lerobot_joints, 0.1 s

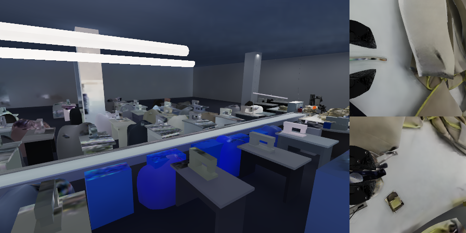R joints -32 -16 11 -71 -72 1 -76, 591 -432 105, 32 -55 -77, -95 -22 -24, 20. L joints 59 22 13 -135 14 25 -12, 242 267 49, 69 -25 -68, -34 -94 0, 40. Camera 5517 -7418 1355, -95 23 -21, 23 97 0
{"right_j1.pos": -31.6, "right_j2.pos": -16.0, "right_j3.pos": 10.8, "right_j4.pos": -70.7, "right_j5.pos": -72.5, "right_j6.pos": 1.1, "right_j7.pos": -76.5, "right_grip.pos": 21, "left_j1.pos": 59.0, "left_j2.pos": 22.2, "left_j3.pos": 12.6, "left_j4.pos": -135.2, "left_j5.pos": 13.8, "left_j6.pos": 25.1, "left_j7.pos": -11.9, "left_grip.pos": 43}

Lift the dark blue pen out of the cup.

{"right_j1.pos": -31.9, "right_j2.pos": -16.0, "right_j3.pos": 10.8, "right_j4.pos": -70.4, "right_j5.pos": -72.5, "right_j6.pos": 1.2, "right_j7.pos": -76.5, "right_grip.pos": 5, "left_j1.pos": 59.6, "left_j2.pos": 22.2, "left_j3.pos": 13.1, "left_j4.pos": -136.8, "left_j5.pos": 14.2, "left_j6.pos": 26.6, "left_j7.pos": -11.8, "left_grip.pos": 59}
